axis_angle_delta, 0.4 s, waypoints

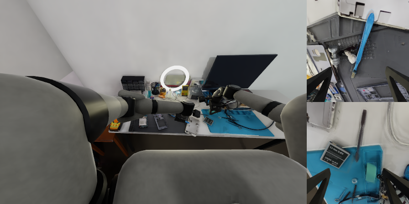R 515 -362 84, 0 1 -100, 99 -16 -1, 89. L 466 -131 75, 29 -10 -95, -90 29 -31, 89. Base. Camera 66 60 617, 70 0 -71, 0 -100 -1

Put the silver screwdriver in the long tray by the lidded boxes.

right position: 0.0 0.0 0.0; rotation: 0.51 -0.26 -0.82 0.1
left position: 0.0 0.0 0.0
base: 1.9 0.3 0.0
